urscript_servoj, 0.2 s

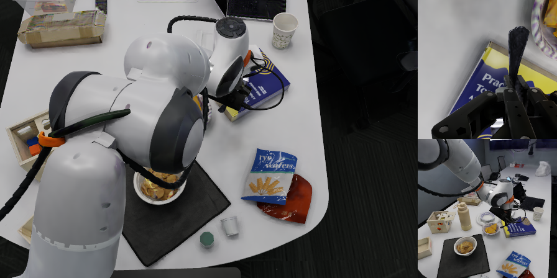R joints -19 46 -5 -97 8 150 -1, 640 -287 123, 11 -4 -99, 49 87 2, 9. Camera 12 -212 1087, 45 -1 -90, -2 -100 0
servoj([-0.3383, 0.8030, -0.0883, -1.6875, 0.1365, 2.6211, -0.0097])
rq_move(229)

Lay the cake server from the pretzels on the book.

servoj([-0.3452, 0.9376, -0.0981, -1.4406, 0.1178, 2.5238, -0.0073])
rq_move(254)
